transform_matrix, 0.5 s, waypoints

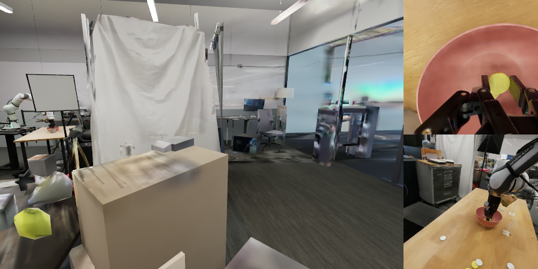R 644 -74 40, -1 -1 -100, 0 100 -1, 27. Camera 2899 -3476 615, 7 98 -20, 100 -7 0
matrix: -1.000 -0.002 -0.006 0.644 -0.002 1.000 -0.007 -0.074 0.006 -0.007 -1.000 0.040; gripper: 0.027

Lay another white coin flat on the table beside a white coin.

matrix: -1.000 -0.007 0.001 0.652 -0.007 1.000 -0.005 -0.078 -0.001 -0.005 -1.000 0.049; gripper: 0.040
